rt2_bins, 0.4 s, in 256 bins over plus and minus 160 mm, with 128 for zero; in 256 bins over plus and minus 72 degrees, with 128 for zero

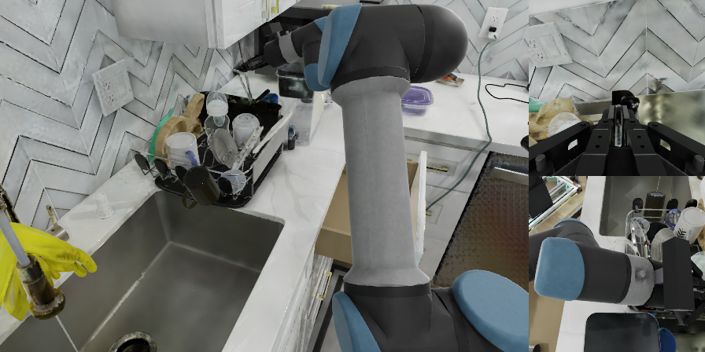R 878 -59 261, 63 62 -46, 63 -76 -17, 7. Camera -83 405 652, 70 -40 -60, -50 -87 0

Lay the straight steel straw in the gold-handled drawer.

0 123 121 161 137 112 125 255
